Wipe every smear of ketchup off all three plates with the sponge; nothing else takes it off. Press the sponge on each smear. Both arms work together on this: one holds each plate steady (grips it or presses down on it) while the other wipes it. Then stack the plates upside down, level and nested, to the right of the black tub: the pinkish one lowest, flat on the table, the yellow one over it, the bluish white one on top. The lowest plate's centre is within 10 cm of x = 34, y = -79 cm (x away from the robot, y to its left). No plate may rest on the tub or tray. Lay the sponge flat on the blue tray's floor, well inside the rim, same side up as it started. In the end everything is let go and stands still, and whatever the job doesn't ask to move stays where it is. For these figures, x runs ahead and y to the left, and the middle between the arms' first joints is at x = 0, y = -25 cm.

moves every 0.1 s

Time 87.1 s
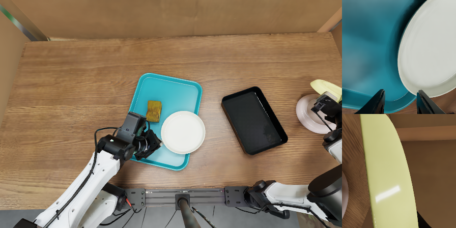C570 R651650322540529587521405522014 L486674283545588515574453548031

R514512494501500496490 L498514499497497504500
R512510494501500497490 L497517497496498504500
R510509495500501498490 L496517496496498504500
R508508496500501498490 L496516496497498504500
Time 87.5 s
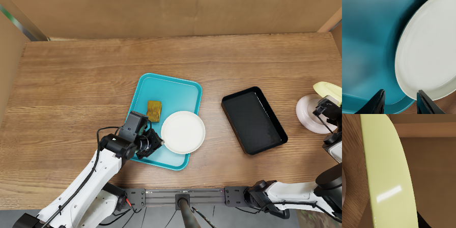C570 R656653320541525588516403520014 L487675284545588516574453548031

R508507497 L497514497497498504500
R509508496501501498490 L497513498497498503500
R510507496 L498513499497498503500
R508506496 L497511498498498503500
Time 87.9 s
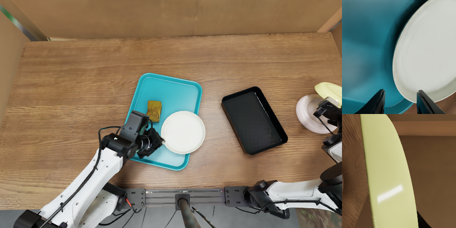C570 R658654320542523588514403518014 L488676285545588516574453548031

R505504497 L497511497498498503500
R504501498 L496511497498498503500
R503500498 L495511496497499503500
R504500498 L495511495497499504500
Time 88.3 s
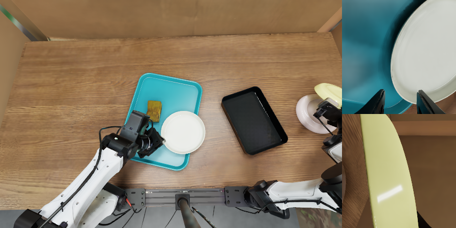C570 R658655320541523588514403519014 L488676285545587517574452548031

R503500499 L495511495497499504500
R503500499 L495510496497499503500
R502500499 L496508496498499502500
R502499500 L498505497
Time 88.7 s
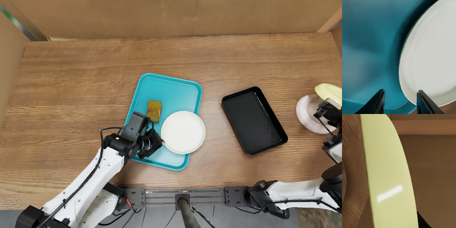C570 R658655319542523588514403519014 L487678284543589515575456550031

L499502499
hold
hold
hold
hold
